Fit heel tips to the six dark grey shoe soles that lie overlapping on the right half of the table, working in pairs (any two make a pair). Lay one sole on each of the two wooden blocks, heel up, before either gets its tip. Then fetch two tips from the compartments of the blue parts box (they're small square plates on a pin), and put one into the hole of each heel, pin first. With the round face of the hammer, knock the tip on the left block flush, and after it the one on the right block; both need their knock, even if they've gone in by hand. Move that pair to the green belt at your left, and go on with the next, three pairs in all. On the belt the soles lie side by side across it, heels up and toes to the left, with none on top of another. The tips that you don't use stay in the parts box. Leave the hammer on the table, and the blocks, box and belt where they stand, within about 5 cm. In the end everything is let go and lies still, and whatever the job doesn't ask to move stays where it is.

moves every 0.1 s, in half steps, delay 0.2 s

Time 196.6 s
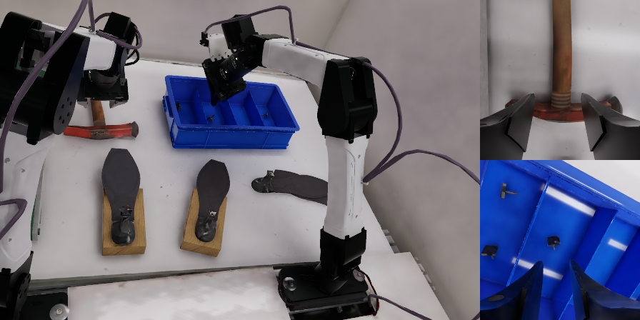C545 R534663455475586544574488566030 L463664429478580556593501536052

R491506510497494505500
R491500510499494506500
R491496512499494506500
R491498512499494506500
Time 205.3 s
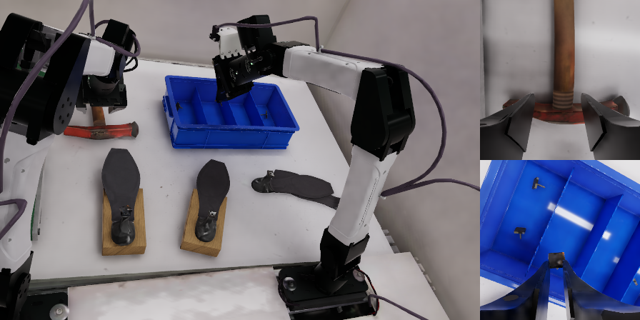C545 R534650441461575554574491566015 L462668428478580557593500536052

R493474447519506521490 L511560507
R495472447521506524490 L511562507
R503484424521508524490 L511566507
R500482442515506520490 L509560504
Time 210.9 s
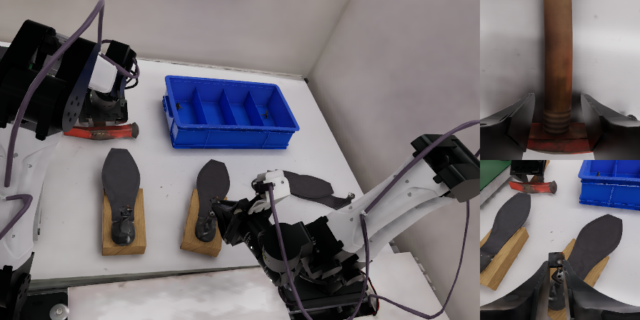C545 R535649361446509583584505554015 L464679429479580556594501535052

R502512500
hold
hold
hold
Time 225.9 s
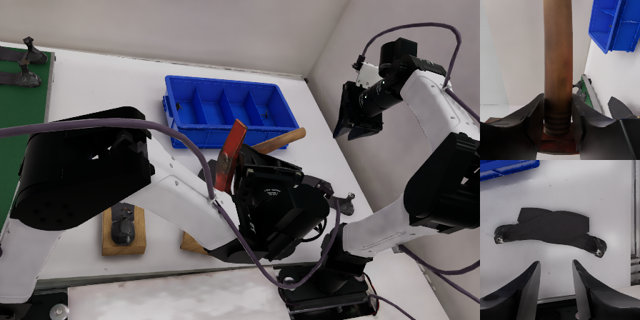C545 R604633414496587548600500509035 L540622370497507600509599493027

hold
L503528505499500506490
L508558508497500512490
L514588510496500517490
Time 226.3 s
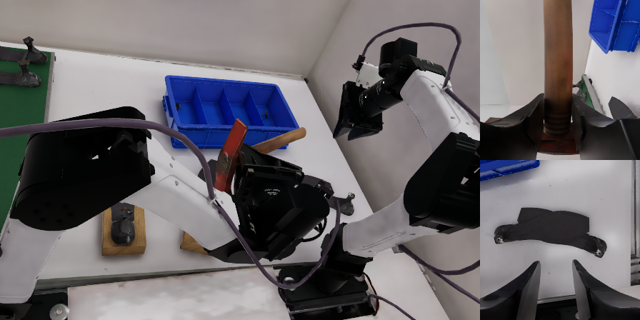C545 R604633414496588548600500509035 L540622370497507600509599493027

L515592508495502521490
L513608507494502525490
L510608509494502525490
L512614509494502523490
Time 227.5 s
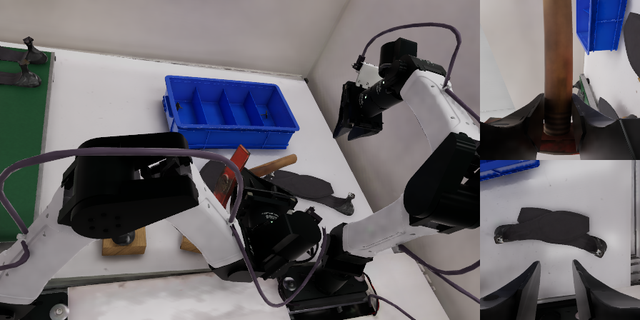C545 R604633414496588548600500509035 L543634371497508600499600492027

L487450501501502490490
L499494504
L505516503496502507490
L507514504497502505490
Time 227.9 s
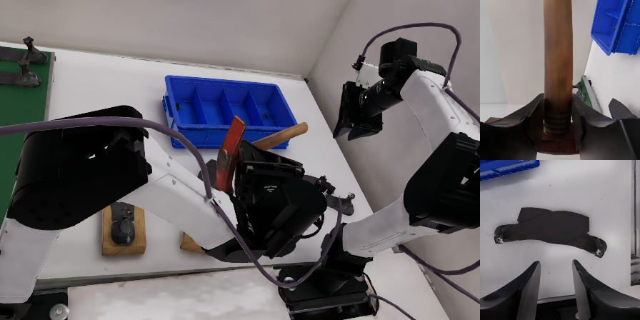C545 R604633414496588548600500509035 L540620371498506600511599494027

L507514504
L507510504
L507508504
L507506504
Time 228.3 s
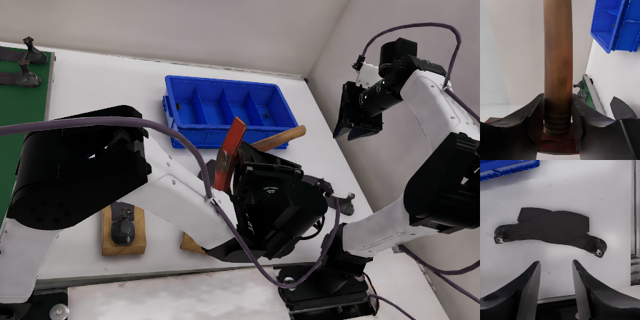C545 R604633414496588548600500509035 L540621370497507600509599493027

L507506504
L505508503
L504506501
hold
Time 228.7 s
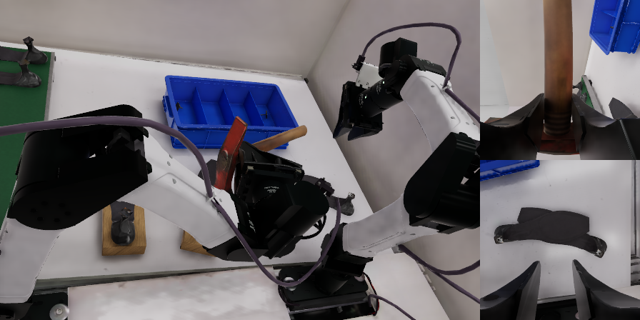C545 R604633414496588548600500509035 L541621371498507600509599493027

hold
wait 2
L473502516498494491490
L448504534496488483490
L426504547494482476490
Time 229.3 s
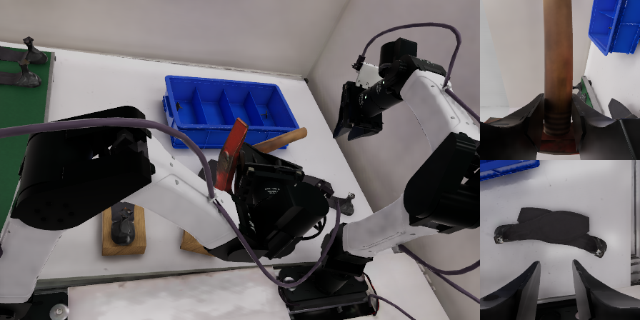C545 R604633414496588548600500509035 L540622372498508600510599492027

L410500551493480471490
L406496546492480467490
L410496539492482467490
L410504537492484467490
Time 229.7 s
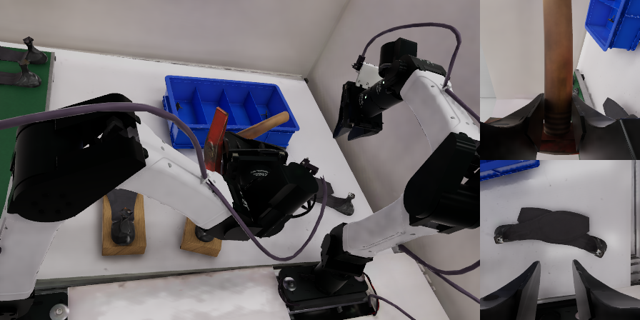C545 R604633414496588548600500509035 L531623381489512599521597491027

L410510537491484469490
L412510537491484469490
L412508537492482467490
L412506537492482467490
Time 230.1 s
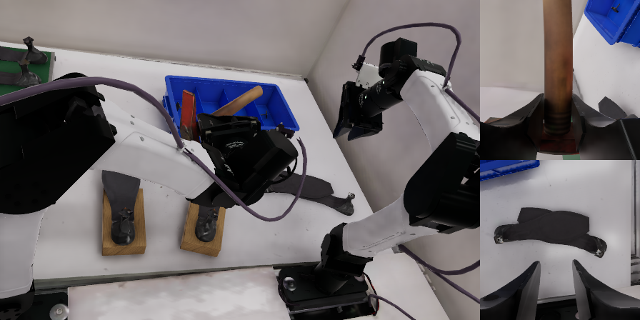C545 R604633414496588548600500509035 L516624390481519596538592489027

L416504536492482465490
L416502538494480466490
L418498539495480464490
L427492537497482462490
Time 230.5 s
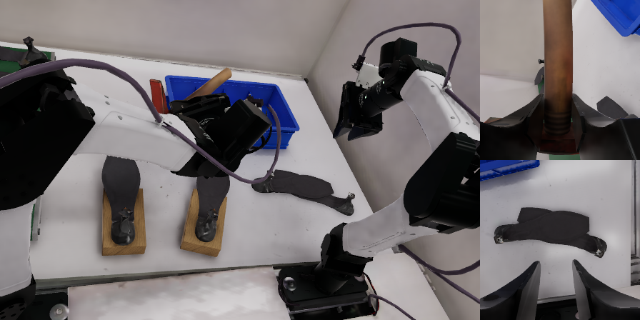C545 R604633414496588548600500509035 L503628398474529592550586488027

L430486540498480458490
L431484542501478455490
L445480536504480460490
L445490538503478457490
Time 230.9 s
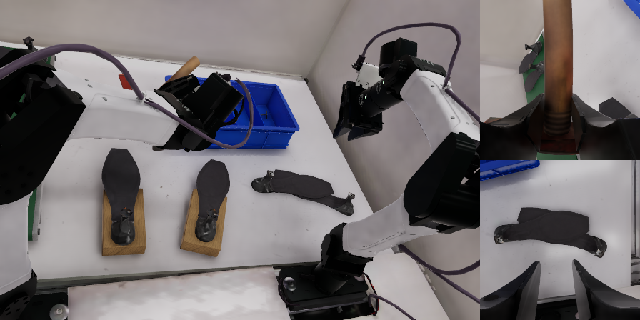C545 R604633414496588548600500509035 L492631404469537587562578488027

L447502538501478457490
L463500530503482464490
L460514535501478463490
L461532540497476464490
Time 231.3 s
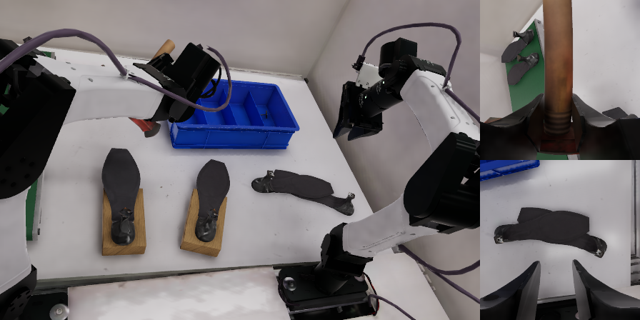C545 R604633414496588548600500509035 L480631411466546582577564496027

L475530535498480468490
L468536537497476464490
L466542537497474462490
L482526530500478467490
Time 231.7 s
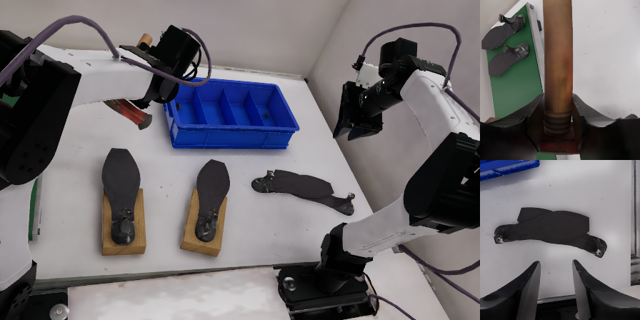C545 R604633414496588548600500509035 L475638415464554576583555500027

L479538534501476465490
L484548531499474463490
L484562537499470454490
L481572541498466452490
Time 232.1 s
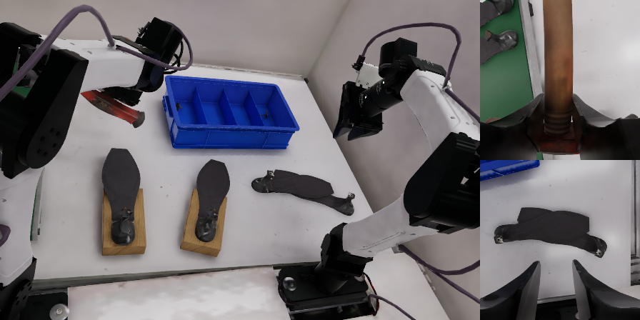C545 R604633414496588548600500509035 L470647419465564568591541509027

L489548528501474463490
L495548528502476461490
L498548531505476458490
L502534532507480465490
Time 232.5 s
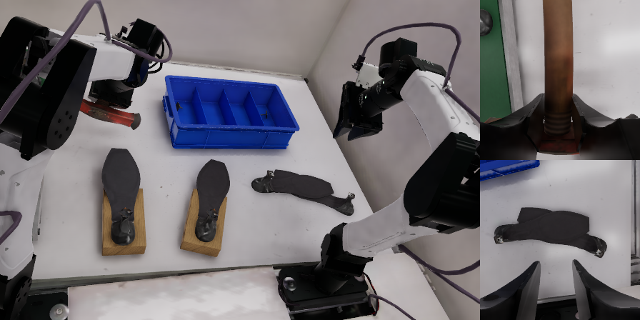C545 R604633414496588548600500509035 L465658422467573559594526520027

L495544534506476460490
L495544534507476458490
L503528536510480461490
L508528533511486472490
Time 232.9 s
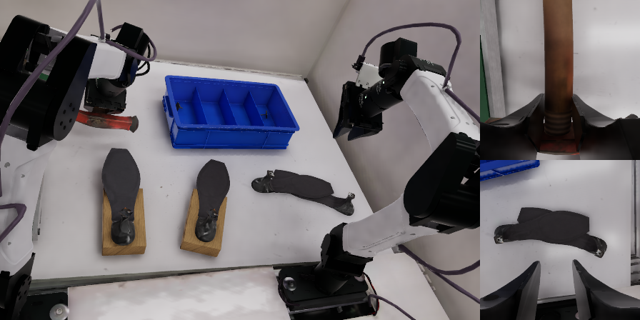C545 R604633414496588548600500509035 L463667424472579554595514528027

L513522530513492481490
L519520532516496487490
L516520527515496489490
L512520519513496491490
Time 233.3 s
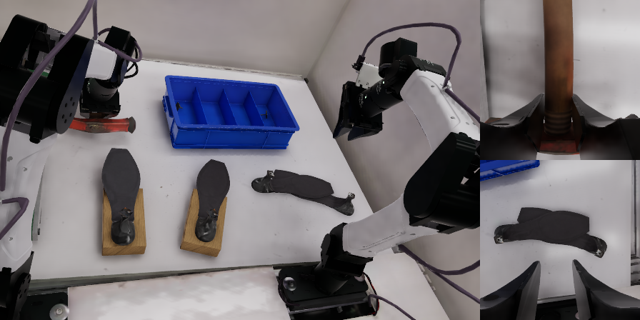C545 R604633414496588548600500509035 L462673427476582553594506533027

L511522513510496492490
L510522509508496494490
L508524508508496494490
L509524506508496494490
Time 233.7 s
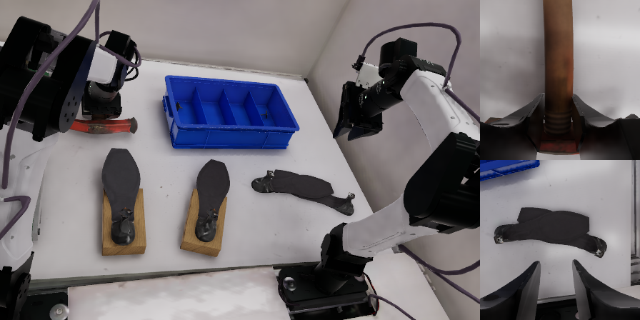C545 R604633414496588548600500509036 L462675428477581554594505533027

L509524506508496494490
L509518506508496494490
L509510506508496494490
L509504506508496494490
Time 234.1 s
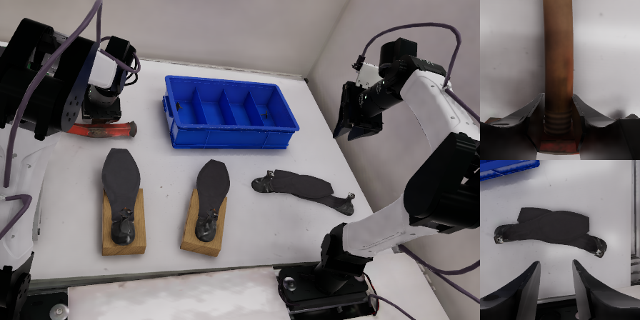C545 R604633414496588548600500509036 L462678428477581554594505533027

L509502506508496494490
L509502506508496494490
L509502506508496494490
L507502506507498496490
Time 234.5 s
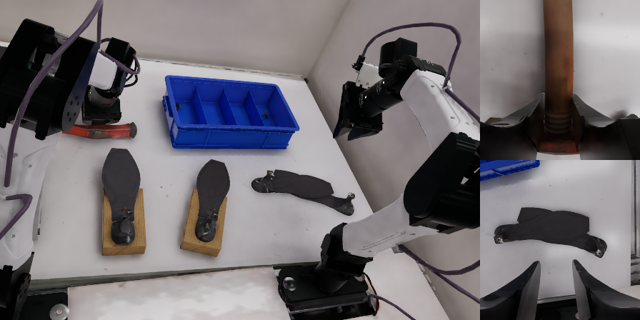C545 R604633414496588548600500509036 L463679428477581554594504534027

L507500504505500495490
L505498503
L504496501
L500496498
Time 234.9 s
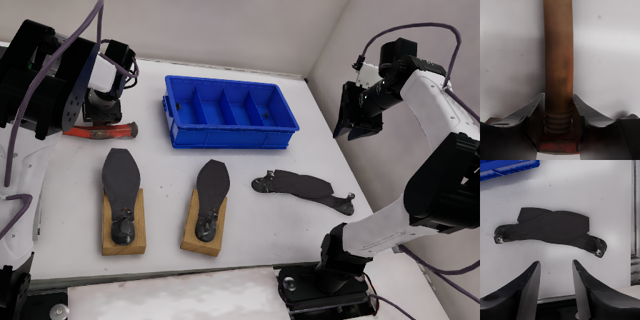C545 R604633414496588548600500509036 L463679429478580556594501535027

L500496498
L500496498
L500496498
L499496498
L498496500
L500496498
L500496498
L500496498
L500496498500500502522
L500496498500500502522
L498496500500500500520
L495504495
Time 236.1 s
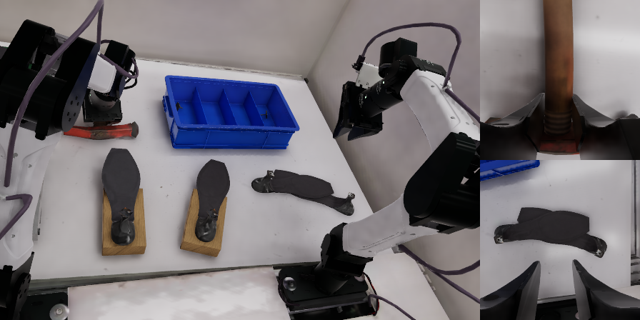C545 R604633414496588548600500509036 L463678429479579557594500535046

L496516491493500502500
L499520487491500502500
L499520487491500502500
L497474489491500502500
